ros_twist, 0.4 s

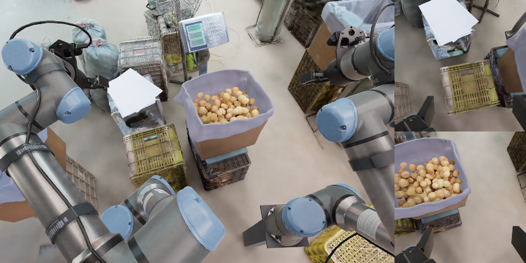R 370 -361 1202, 48 2 -88, 1 -100 -2, 88. L 412 379 1167, 46 -2 -89, 7 -100 6, 88. Camera -110 25 1754, 50 0 -87, -4 -100 -3

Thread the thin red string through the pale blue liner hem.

right_twist: {linear: {x: 0.000, y: 0.000, z: 0.000}, angular: {x: 0.00, y: 0.00, z: 0.00}}
right_gripper: {position: 0.088}
left_twist: {linear: {x: 0.179, y: 0.091, z: -0.270}, angular: {x: -0.30, y: 0.29, z: 0.56}}
left_gripper: {position: 0.088}
